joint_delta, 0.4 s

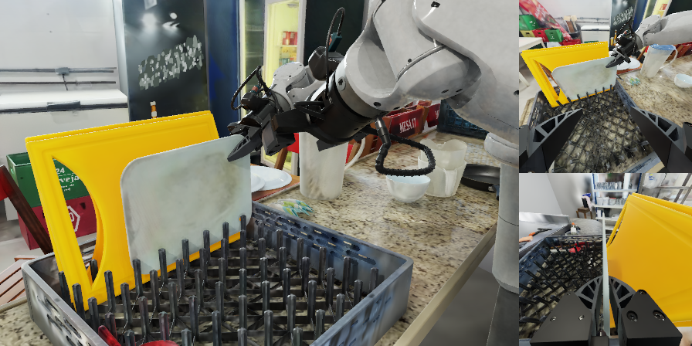R joints -168 110 125 -27 125 7 54, 521 284 220, 0 86 -51, 100 -1 -2, 5. L joints -8 51 -20 -125 -69 49 -57, 254 411 316, 75 -31 -58, -38 -93 0, 90. Camera -83 866 460, 64 -71 -31, -74 -67 1

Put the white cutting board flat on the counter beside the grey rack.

R602480531444526541504495
